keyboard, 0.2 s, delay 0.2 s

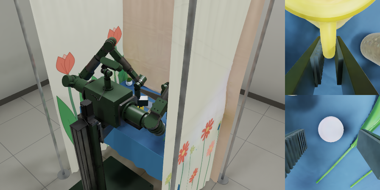R 152 1218 1460, 1 100 1, 97 -1 25, 63. L -35 1195 1537, 0 96 27, 100 0 0, 12. Camera 1289, 0 56 83, 100 0 0

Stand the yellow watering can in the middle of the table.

R> x1 L> d1 f1 w1 z23
